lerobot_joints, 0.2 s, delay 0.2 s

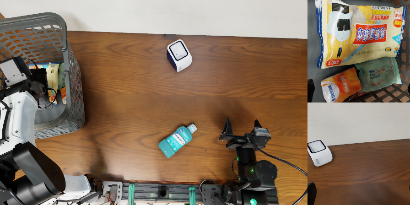R joints -5 1 0 -4 -1 3, 243 -265 189, 99 -6 -9, -6 -100 -3, 97. L joints 29 95 69 -32 -5 -71, 358 466 162, 43 34 -84, 87 11 48, 96. Camera 69 44 819, 35 0 -94, 3 -100 1
{"right_j1.pos": -5.2, "right_j2.pos": 1.3, "right_j3.pos": 0.2, "right_j4.pos": -4.2, "right_j5.pos": -1.2, "right_j6.pos": 2.6, "right_grip.pos": 100, "left_j1.pos": 28.9, "left_j2.pos": 94.8, "left_j3.pos": 69.2, "left_j4.pos": -32.1, "left_j5.pos": -4.6, "left_j6.pos": -71.3, "left_grip.pos": 99}

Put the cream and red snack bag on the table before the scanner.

{"right_j1.pos": -5.2, "right_j2.pos": 1.3, "right_j3.pos": 0.2, "right_j4.pos": -4.2, "right_j5.pos": -1.2, "right_j6.pos": 2.6, "right_grip.pos": 100, "left_j1.pos": 30.7, "left_j2.pos": 99.0, "left_j3.pos": 65.8, "left_j4.pos": -26.4, "left_j5.pos": -7.4, "left_j6.pos": -74.6, "left_grip.pos": 100}
